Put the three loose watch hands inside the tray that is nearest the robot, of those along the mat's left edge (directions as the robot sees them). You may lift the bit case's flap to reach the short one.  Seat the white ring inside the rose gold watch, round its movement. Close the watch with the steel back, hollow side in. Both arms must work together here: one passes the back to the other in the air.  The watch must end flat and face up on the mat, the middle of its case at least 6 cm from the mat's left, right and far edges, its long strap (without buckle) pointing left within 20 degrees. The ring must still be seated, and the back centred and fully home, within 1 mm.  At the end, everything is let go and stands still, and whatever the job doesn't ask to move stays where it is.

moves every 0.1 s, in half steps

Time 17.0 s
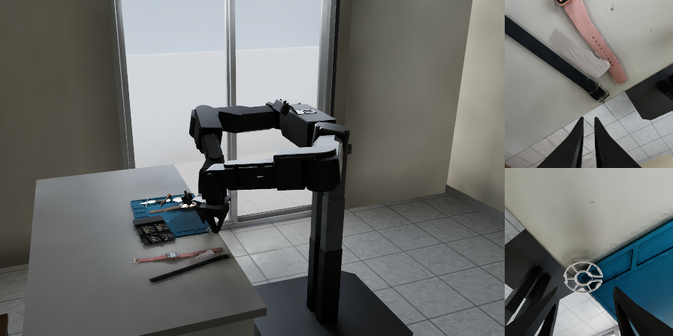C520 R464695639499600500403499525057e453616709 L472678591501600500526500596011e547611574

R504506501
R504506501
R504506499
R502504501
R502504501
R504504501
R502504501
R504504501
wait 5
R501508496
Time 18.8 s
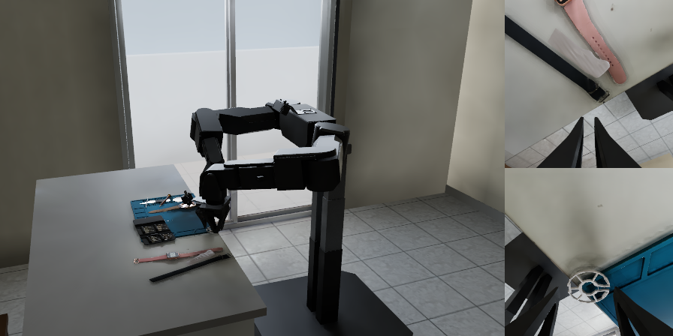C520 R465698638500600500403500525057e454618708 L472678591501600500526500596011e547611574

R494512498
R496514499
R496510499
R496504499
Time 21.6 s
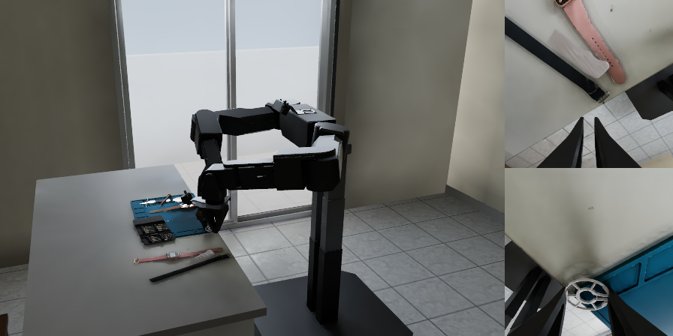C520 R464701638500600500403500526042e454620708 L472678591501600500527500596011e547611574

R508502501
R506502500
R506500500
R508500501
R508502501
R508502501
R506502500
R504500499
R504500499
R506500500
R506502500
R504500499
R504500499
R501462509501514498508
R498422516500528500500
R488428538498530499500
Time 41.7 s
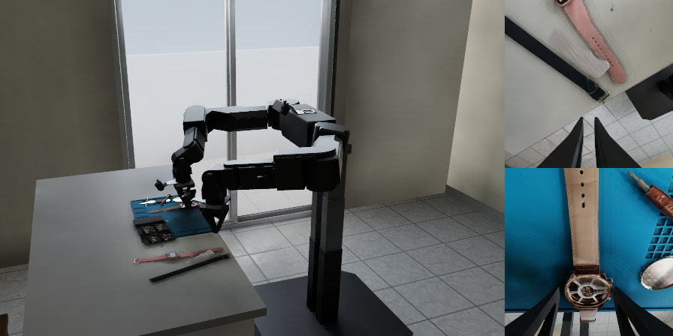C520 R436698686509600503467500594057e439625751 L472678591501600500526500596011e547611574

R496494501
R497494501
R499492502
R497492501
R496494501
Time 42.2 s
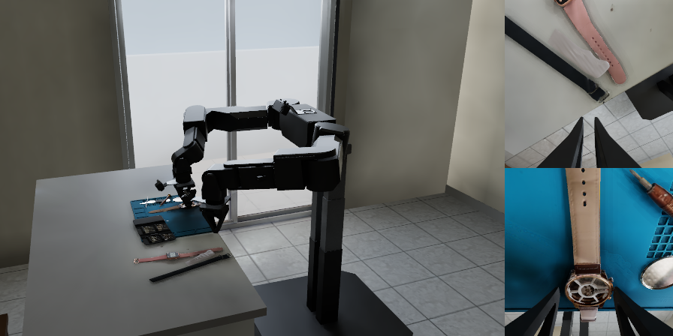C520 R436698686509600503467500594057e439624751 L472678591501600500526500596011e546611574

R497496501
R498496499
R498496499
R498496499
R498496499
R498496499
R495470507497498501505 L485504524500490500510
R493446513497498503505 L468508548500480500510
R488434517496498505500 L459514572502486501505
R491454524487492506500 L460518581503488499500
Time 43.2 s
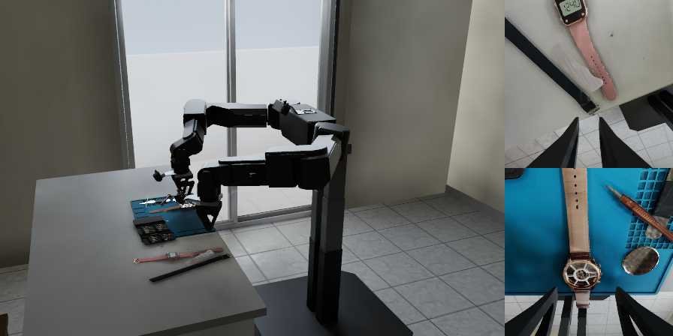C520 R434690687507600502466500594062e440619753 L466678595498600499511501599020e541610576

R489474536480486508500 L465522579503484497500e426482529
R487482547481488506500 L465522574501484496500e426480533
R487484547483488507500 L465512566495486496500
R491482542480484508500 L460506570502482501500
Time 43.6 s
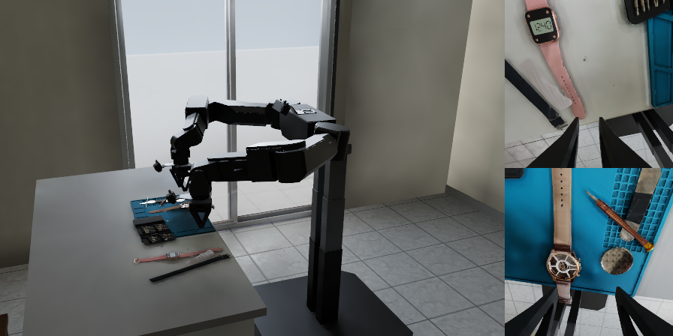C520 R431685696502599489456511589062e441618771 L458681610499600500493500600020e525608582

R489482547480488508500e518520592 L462510569502484501500
R486484550480488510500e522524593 L462520569501484498500
R494490547479486505500 L463524572503482497500e427508544
R493496549483488505500 L461522567503480497500e431508545
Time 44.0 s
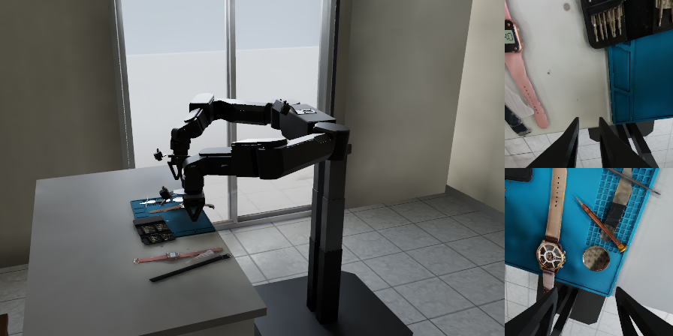C520 R427681705497597474446520582062e446619789 L450683623499600501478499598020e513609589

R487490548483490507500 L458516557499478497500
R487490548480488508500 L457520559501476498500
R486492550480490508500 L459522562503480499500
R485494552483490507500 L458522564503478499500
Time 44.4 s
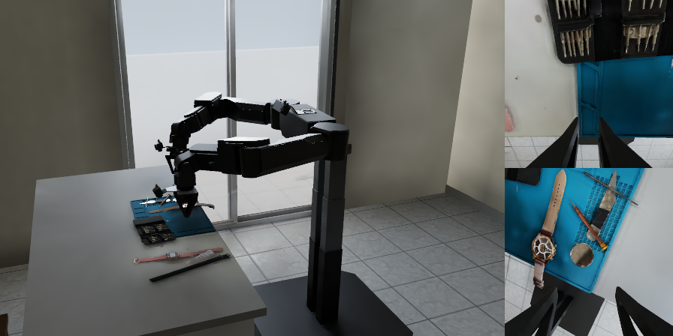C520 R424677714494592460436527572062e453621804 L442685634499600499463500593020e501612598

R486490550483488507500 L457520561503476499500
R480492550483492507500 L458520564503478499500
R476492555483494507500e543524558 L457520565503476499500e449550554
R474494554483494507500e541524551 L461522560505476498500e453550553
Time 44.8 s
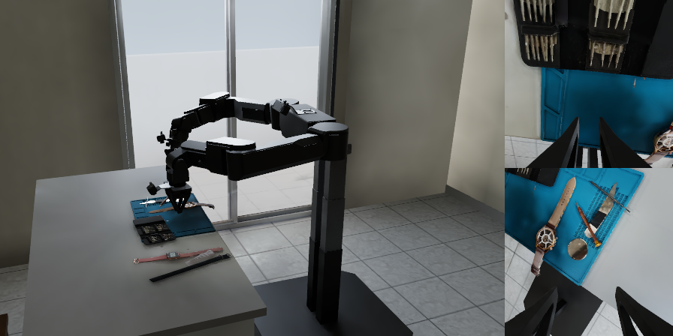C520 R422673722494585448426532560062e461623815 L434687646498600499448500585020e491618608

R476496549485496505500 L467526556505480498500
R478498537490500503500 L476516538503486499500
R483498530490498503500 L480520525503490499500
R487500529490496503500 L488532515501492496500
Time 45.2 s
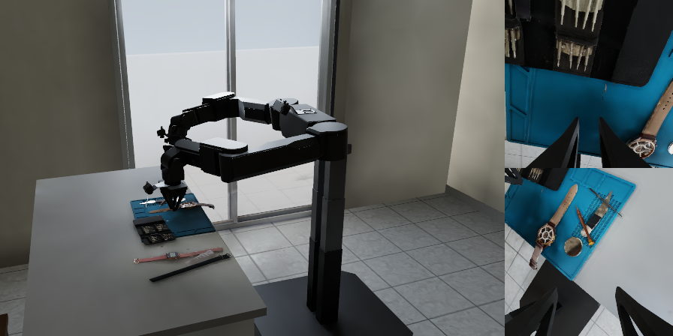C520 R419671728494580441422533553062e467624821 L429689653498600500441499581020e486622616

R484502533491500501500 L494538511501492496500
R484502528493502502500 L495532513501494498500
R487502523494502500500 L498524512
R491502520494500500500 L496522511503496499500
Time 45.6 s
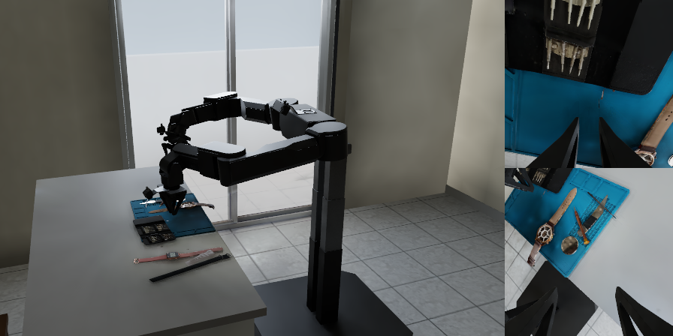C520 R418670732493577437420533549062e469624824 L428693655499600500438499579020e484626618

R491504520 L496522511
R491504520496502499500 L496524511
R494502517494500500500 L497522509501496498500
R493504513 L497518508
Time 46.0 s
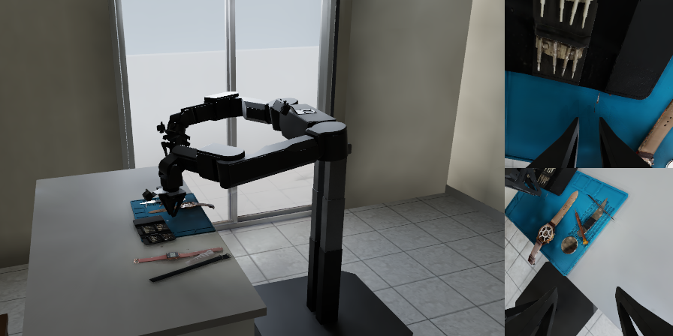C520 R417669735493575434418534547062e470624825 L427695656499600501437499578020e484628619

R496508511 L501514504
R499508504 L501510503
R499506504 L501510503
R499506504 L501510503
R499506504 L501510503
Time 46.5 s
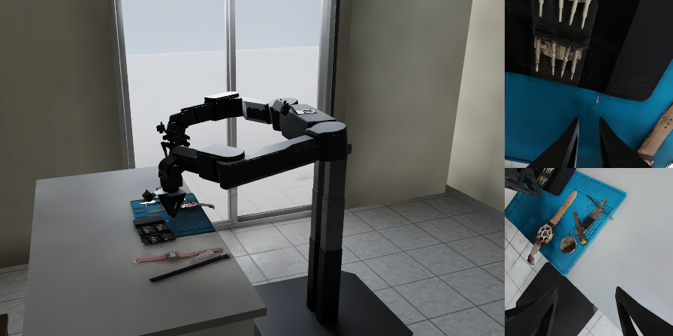C520 R416669735493575434419534547062e471625825 L427696656499600501436499577020e483629619

R499506504 L502508505
R499502504 L501504504
hold
hold
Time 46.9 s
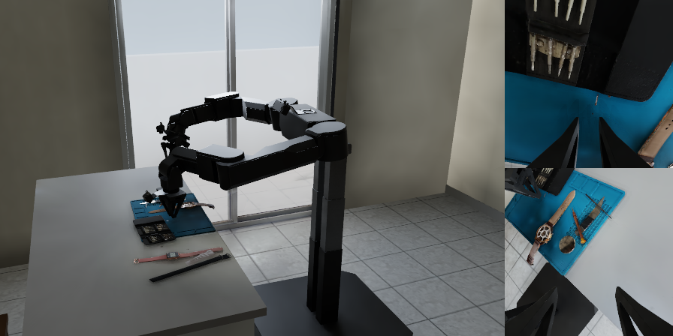C520 R416670736493575434419535548062e471625825 L427697656499600501436499577020e483629620

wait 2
L492508499500506500500
L485514499500512500500
L487516495496510499500
L493508495496506499500
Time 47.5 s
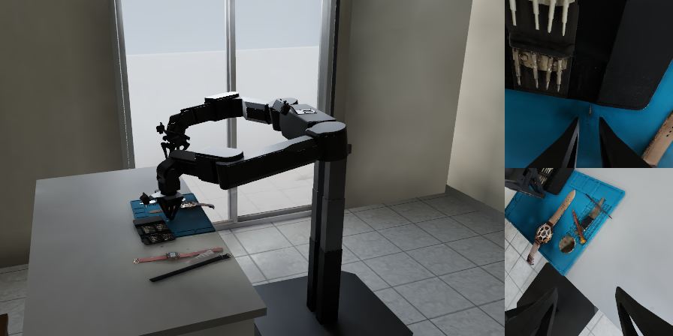C520 R416670736493575434419535548062e471625825 L425699657499600501441499581020e483630621

L497506497
L497506497
L499512496
L503518499
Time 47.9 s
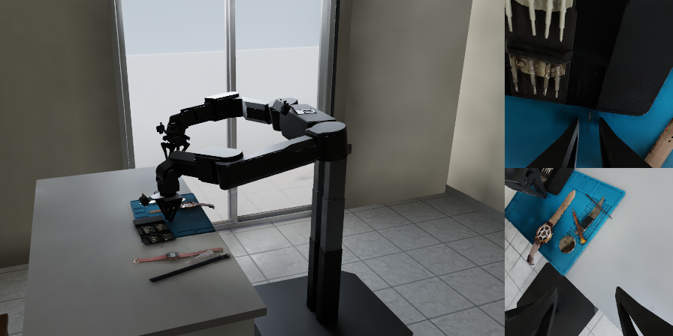C520 R416670736493575434419535548062e471625825 L424700656499600501442499581020e482630621

L504518499
L502514501
L503514499
L503514499
L503514499
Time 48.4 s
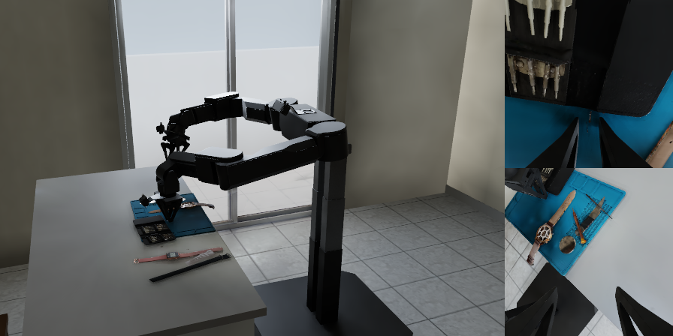C520 R416670735493575434419535548062e471625825 L424701656499600501442499581020e482630621

L505514498
L503514497
L505514498
L503514497
L503514497
L503514497
L505514498
L503514497
L503514497
L503510497
L505508498
L503508497499500497495
L503508497501500498495
L503508499500500500492
L503508499498500499494
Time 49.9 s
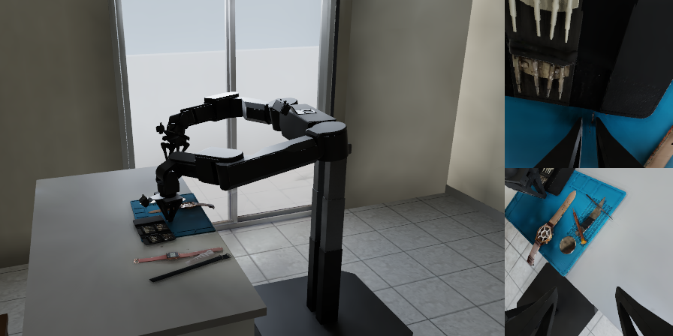C520 R416670735493575434419535548062e471625825 L424701655499600501441499580012e483630621

L504508499500502500495
L504508501500502500495
L504508501501502498495
L505510504
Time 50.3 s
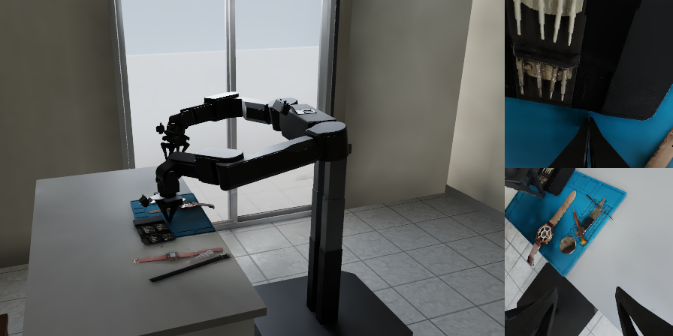C520 R416670735493575434419535548062e470625825 L424701655499600500440499580001e483630621

L505508504
L505508504
L505508504
L518478496501510498500
L531446490501518498500
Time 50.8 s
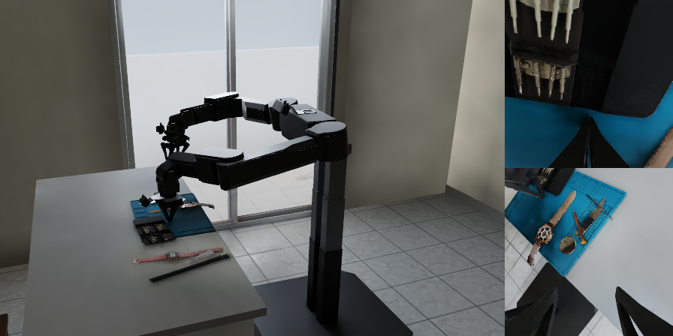C520 R416670735493575434419535548062e470625825 L424701655499600501442499581001e483630621

L553450472497518501500
L555458454498514506500
L560484458500512500500
L562490463500512500500
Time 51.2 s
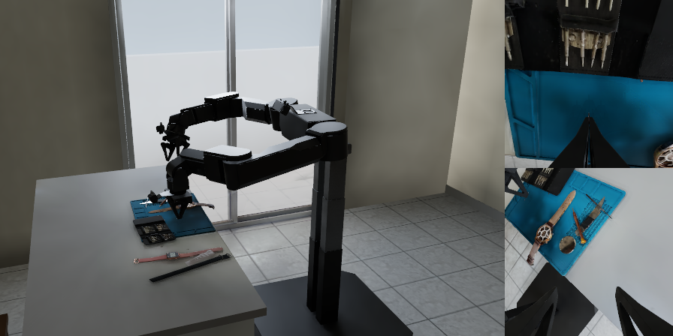C520 R416670735493575434419535548062e471625825 L435695649500600501451499587001e490625609

L567490467500514500500
L565488466500512500500
L563488461498510499500
L558488468499512502500
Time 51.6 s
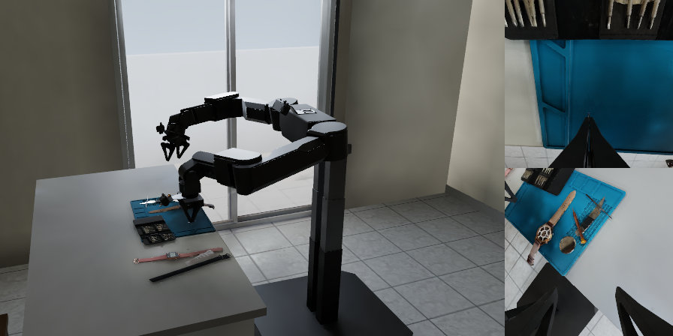C520 R416670735493575434419535548062e471625825 L447696644500600501458499591001e498625600

L553486470499512502500
L540484472499506502500
L529492479497504501500
L523496485497506501500
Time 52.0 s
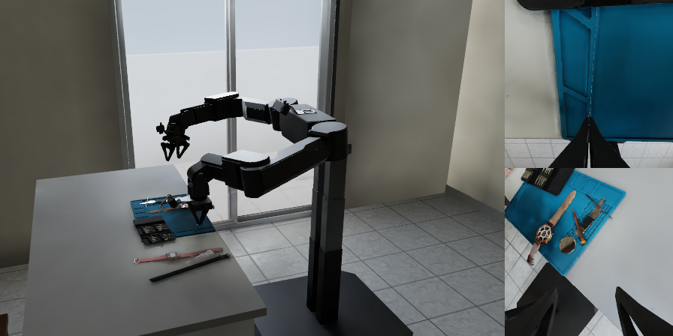C520 R416670735493575434419535548062e471625825 L454697641501600502462499593001e503625594

L521500484
L518502481
L517502483499502502500
L520506486
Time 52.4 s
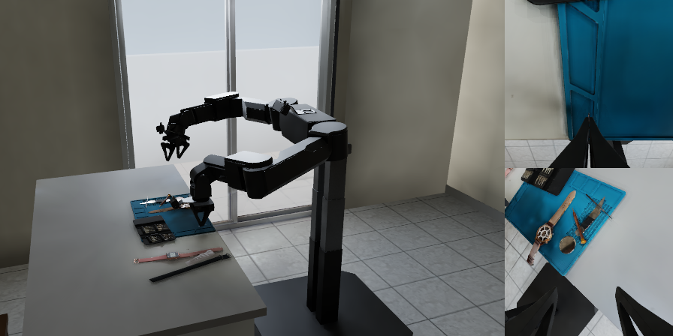C520 R416670735493575434419535548062e471625825 L455697639499600501464499593000e505625593

L522510487
L522510487
L517506489498502499500
L514502490
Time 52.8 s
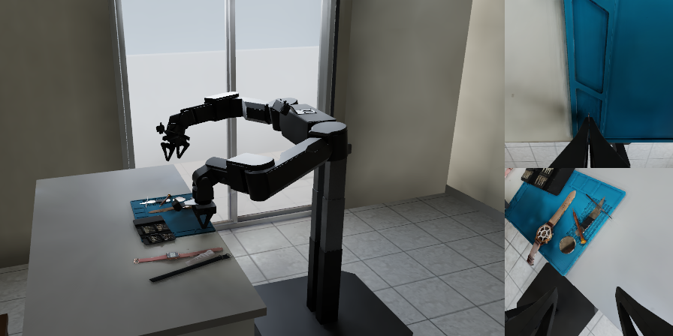C520 R416670735493575434419535548062e471625825 L457699638499600501465499594000e506626592

L512500491
L509498493
L510498491
L510498491
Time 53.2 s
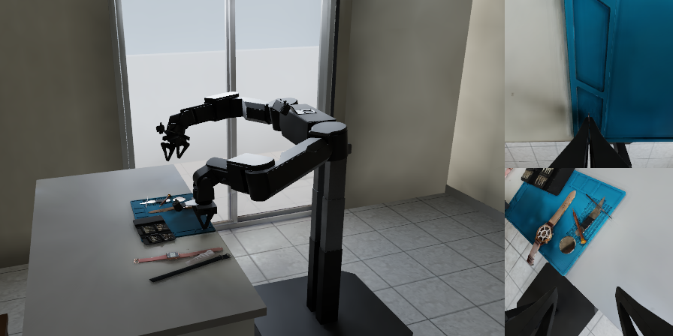C520 R416670735493575434419535548062e471625825 L458699638500600501465499594000e506626591

L506498494
L501496496
hold
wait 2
L500498500500500500508
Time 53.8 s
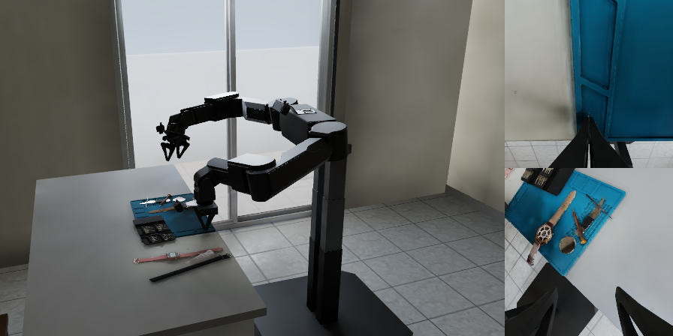C520 R416670735493575434419535548062e471625825 L458699637500600501465499594001e507626591

L500498500500500500508
L498498499500500500507
hold
hold
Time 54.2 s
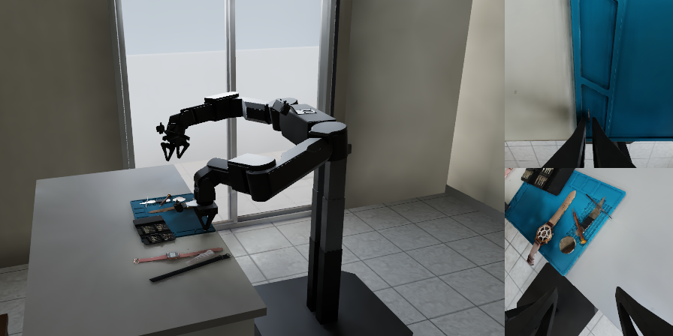C520 R416670735493575434419535548062e471625825 L459699637500600501465500594006e507625591

hold
L474474514499496502511
L451452529499490502511
L425460548501492503506
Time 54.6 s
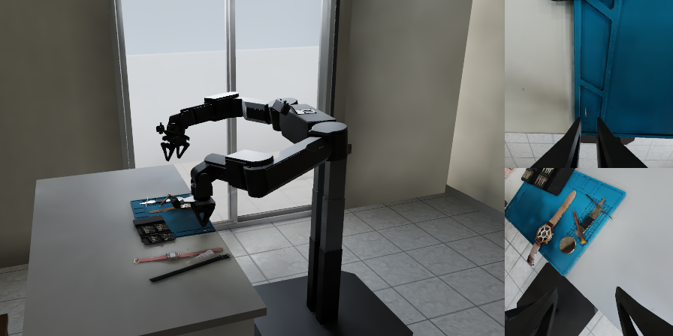C520 R416670735493575434419535548062e471625825 L456696637500600499462501592016e505623593

L419482558503496503500
L429502551503492499500
L454504532503494499500
L454506532503494499500
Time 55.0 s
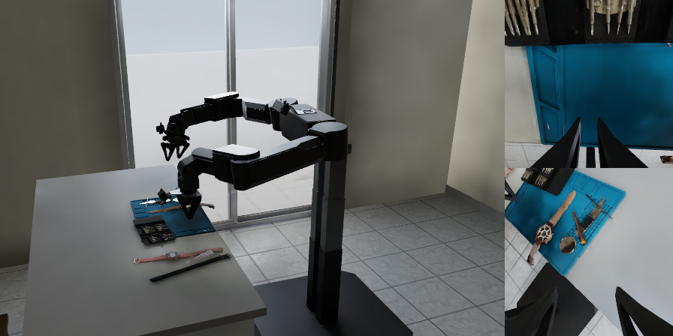C520 R416670735493575434419535548062e471625825 L443693646499600499459500591016e494622604

L445506540503492499500
L436506549503492499500
L454508545
L464512529
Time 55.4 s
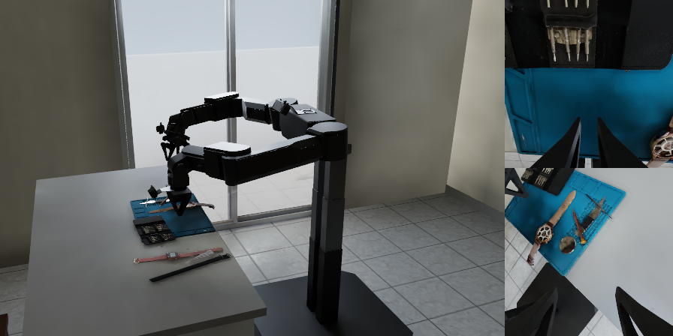C520 R416670735493575434419535548062e471625825 L433693653498600500457499590016e488623612

L468516523501494498500
L472518524501494498500
L481520529
L486522522
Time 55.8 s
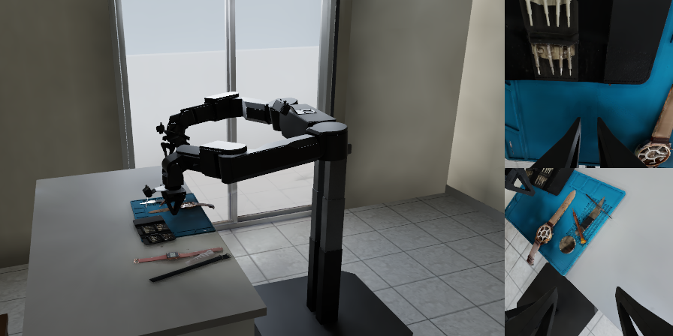C520 R416670735493575434419535548062e471625825 L429693655498600500454499589016e485623616

L487522519
L489520519501498496500
L491520520
L489520519
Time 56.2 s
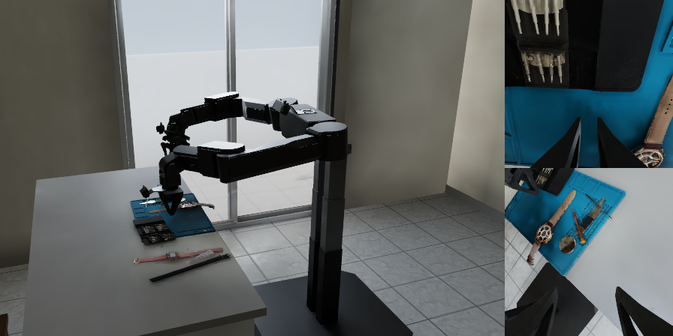C520 R416670735493575434419535548062e471625825 L426694656498600500454499589016e484624619

L491520518
L496518516
L502516513
L502516511
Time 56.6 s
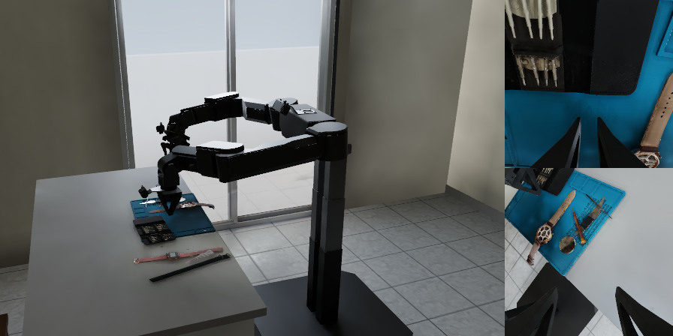C520 R416670735493575434419535548062e471625825 L425695657498600500453499588016e483624621

L502516511
L502514511
L500506506
hold
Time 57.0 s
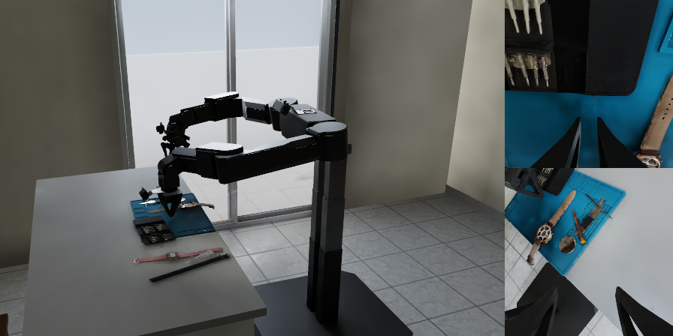C520 R416670735493575434419535548062e471625825 L425697659499600501454499589016e482625622

hold
hold
hold
L493508502
L487514502
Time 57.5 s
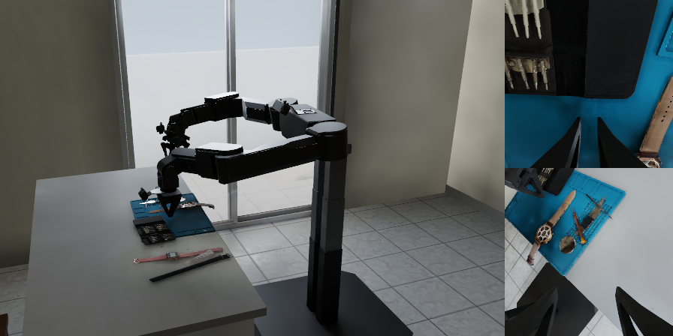C520 R416670735493575434419535548062e471625825 L424697659499600501454499589016e482625622

L491514501
L493512495
L492510493
L494510494
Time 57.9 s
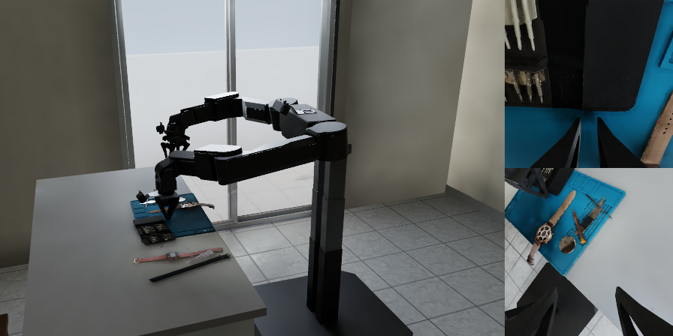C520 R416670735493575434419535548062e471625825 L422700658499600501454499589016e481627623

L492506497
L491502497
L491502495
L493502495
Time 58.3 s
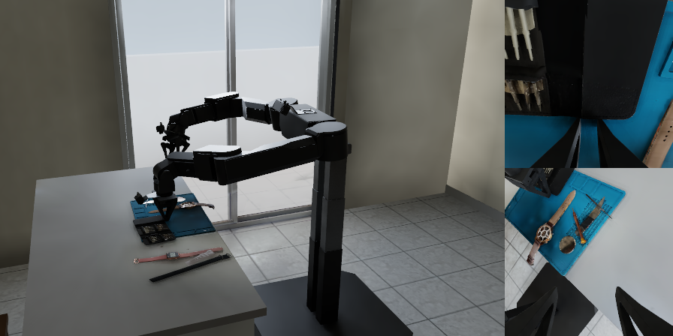C520 R416670735493575434419535548062e471625825 L421700658499600501454499589016e481627624

L497504497
L499506497
L501506498
L501506498
L501506498
L501506498
L501506498
L501504498
L501506498
L501504498
L501504498
L501504498
L501504498
L501506498
L501504498
L501504498500498500495
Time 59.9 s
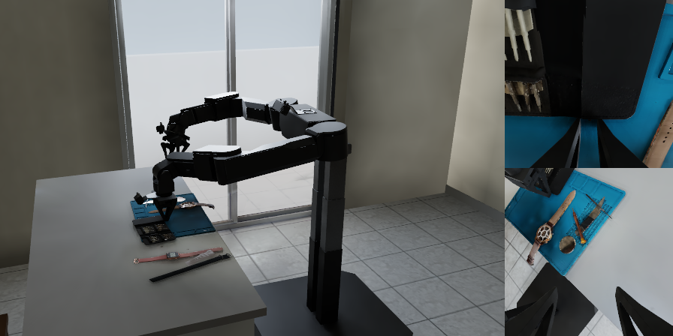C520 R416670735493575434419535548062e471625825 L420701657500600501453499588016e481627625

L501504498500498500495
L500506500500498500494
L500504500500500500495
L499504502500500500495
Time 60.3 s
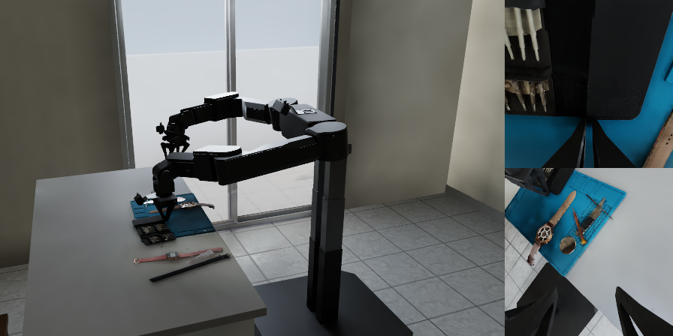C520 R416670735493575434419535548062e471625825 L421701656500600500452500588004e481627624

L501504503502502501495
L503502503
L503502503
L503502503
L503502503
L507498505500502500506
L508494507
